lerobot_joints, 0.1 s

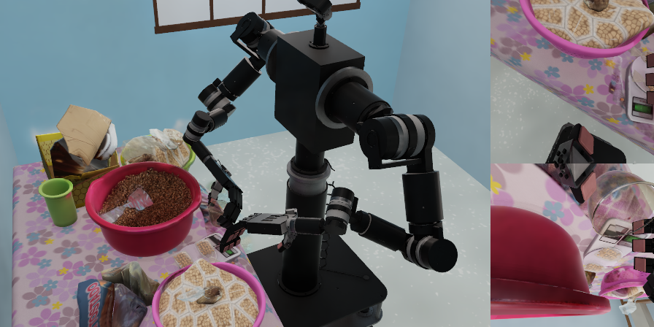R joints 133 -79 -134 -78 -78 -67 59, 448 -49 73, -22 27 -94, 49 86 14, 100, tips -33 87 165, 22 194 215, 20 220 190, 21 239 159. L joints 81 58 103 121 112 53 47, 385 305 125, -36 -58 -73, -93 13 35, 117, tips -33 -92 162, 54 -217 211, 50 -243 185, 47 -260 153. Torso joints 54. Base. Camera 1008 1440 1367, -35 -75 -56, -90 43 0
{"right_j1.pos": 132.9, "right_j2.pos": -79.2, "right_j3.pos": -134.2, "right_j4.pos": -78.0, "right_j5.pos": -78.1, "right_j6.pos": -67.2, "right_j7.pos": 58.7, "right_grip.pos": 86, "right_thumb_x.pos": -32.5, "right_thumb_y.pos": 87.4, "right_thumb_z.pos": 164.7, "right_index_x.pos": 22.5, "right_index_y.pos": 194.1, "right_index_z.pos": 214.5, "right_middle_x.pos": 19.7, "right_middle_y.pos": 219.6, "right_middle_z.pos": 189.6, "right_ring_x.pos": 20.7, "right_ring_y.pos": 238.8, "right_ring_z.pos": 159.0, "left_j1.pos": 81.0, "left_j2.pos": 57.7, "left_j3.pos": 103.4, "left_j4.pos": 120.6, "left_j5.pos": 111.7, "left_j6.pos": 52.9, "left_j7.pos": 46.8, "left_grip.pos": 96, "left_thumb_x.pos": -32.8, "left_thumb_y.pos": -92.5, "left_thumb_z.pos": 162.3, "left_index_x.pos": 53.7, "left_index_y.pos": -216.8, "left_index_z.pos": 210.7, "left_middle_x.pos": 49.8, "left_middle_y.pos": -243.4, "left_middle_z.pos": 185.4, "left_ring_x.pos": 46.8, "left_ring_y.pos": -260.5, "left_ring_z.pos": 152.5, "t1.pos": 53.8, "forward.pos": 0.0, "left.pos": 0.0, "turn_left.pos": 0.0}

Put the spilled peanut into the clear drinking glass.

{"right_j1.pos": 130.2, "right_j2.pos": -77.3, "right_j3.pos": -136.8, "right_j4.pos": -81.9, "right_j5.pos": -80.3, "right_j6.pos": -64.2, "right_j7.pos": 46.9, "right_grip.pos": 85, "right_thumb_x.pos": -32.4, "right_thumb_y.pos": 87.4, "right_thumb_z.pos": 164.9, "right_index_x.pos": 22.7, "right_index_y.pos": 194.3, "right_index_z.pos": 214.6, "right_middle_x.pos": 19.5, "right_middle_y.pos": 219.6, "right_middle_z.pos": 189.6, "right_ring_x.pos": 20.4, "right_ring_y.pos": 238.7, "right_ring_z.pos": 159.0, "left_j1.pos": 81.0, "left_j2.pos": 57.7, "left_j3.pos": 103.4, "left_j4.pos": 120.6, "left_j5.pos": 111.7, "left_j6.pos": 52.9, "left_j7.pos": 46.8, "left_grip.pos": 96, "left_thumb_x.pos": -32.7, "left_thumb_y.pos": -92.5, "left_thumb_z.pos": 162.2, "left_index_x.pos": 54.1, "left_index_y.pos": -216.9, "left_index_z.pos": 210.7, "left_middle_x.pos": 50.4, "left_middle_y.pos": -243.5, "left_middle_z.pos": 185.5, "left_ring_x.pos": 46.8, "left_ring_y.pos": -260.5, "left_ring_z.pos": 152.5, "t1.pos": 53.8, "forward.pos": -0.1, "left.pos": 0.0, "turn_left.pos": 0.0}
